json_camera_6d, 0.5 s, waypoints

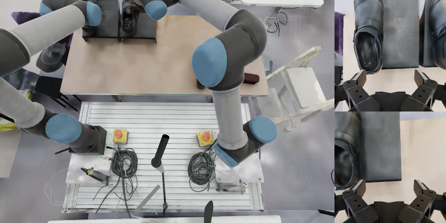R -109 -496 952, 1 4 100, 100 8 -1, 85. L -403 -499 937, 1 1 100, 100 5 -1, 85. Camera 935, 1 -34 -94
{"right": {"position": [-0.109, -0.496, 0.952], "rotation": [0.076, -0.996, 0.036, 0.997, 0.075, -0.013], "gripper": 0.085}, "left": {"position": [-0.403, -0.499, 0.937], "rotation": [0.049, -0.999, 0.013, 0.999, 0.049, -0.011], "gripper": 0.085}}

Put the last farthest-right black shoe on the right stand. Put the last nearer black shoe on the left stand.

{"right": {"position": [0.133, -0.473, 0.958], "rotation": [0.101, -0.988, 0.115, 0.995, 0.099, -0.016], "gripper": 0.085}, "left": {"position": [-0.181, -0.403, 0.918], "rotation": [0.060, -0.994, 0.096, 0.998, 0.059, -0.013], "gripper": 0.085}}
